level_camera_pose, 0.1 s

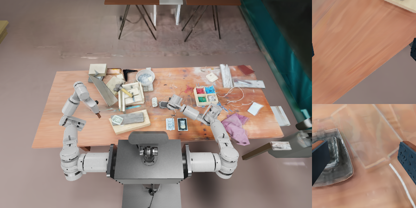R 136 1268 754, 6 81 59, 99 2 -13, 66. L -451 1109 571, 2 100 -6, 75 -6 -66, 94. Camera 1336, 1 86 51, 100 -1 0
R534817439506581559599502487066 L387777393502600494575494434094

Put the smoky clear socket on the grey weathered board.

R520812437493572569600500510066
